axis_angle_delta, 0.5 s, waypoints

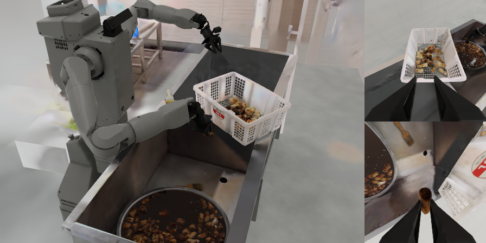R 611 -60 95, 31 36 -88, 18 89 43, 17. L 511 447 313, 66 -43 -61, -55 -84 -1, 39. Camera 968 -1457 1149, -28 78 -56, 94 34 0

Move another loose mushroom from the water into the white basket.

right position: 4.9 15.3 12.9; rotation: 0.67 -0.73 -0.14 9.7; gripper: 1.5
left position: 0.0 0.0 0.0; gripper: 4.0
